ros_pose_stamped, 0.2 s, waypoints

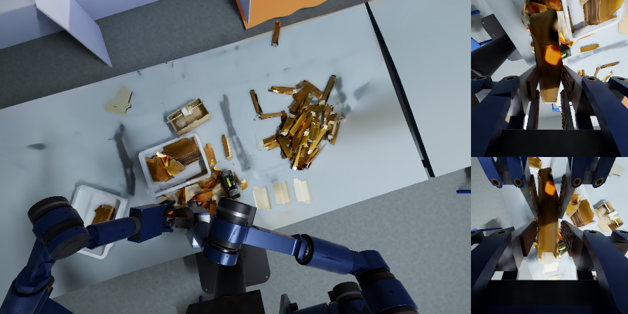R 411 32 451, 9 36 -93, 97 -25 0, 35. L 420 67 435, -9 -36 -93, 97 -25 0, 31. Camera 515 -140 1133, 7 -2 -100, -20 -98 0
right_pose: {position: {x: 0.4110, y: 0.0321, z: 0.4511}, orientation: {x: -0.776, y: -0.602, z: -0.150, w: 0.118}}
right_gripper: {position: 0.0355}
left_pose: {position: {x: 0.4198, y: 0.0666, z: 0.4345}, orientation: {x: 0.777, y: 0.601, z: -0.147, w: 0.115}}
left_gripper: {position: 0.0309}

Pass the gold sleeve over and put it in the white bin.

right_pose: {position: {x: 0.4119, y: 0.0320, z: 0.4513}, orientation: {x: -0.775, y: -0.602, z: -0.150, w: 0.118}}
right_gripper: {position: 0.0642}
left_pose: {position: {x: 0.4196, y: 0.0663, z: 0.4348}, orientation: {x: 0.780, y: 0.597, z: -0.146, w: 0.116}}
left_gripper: {position: 0.0000}
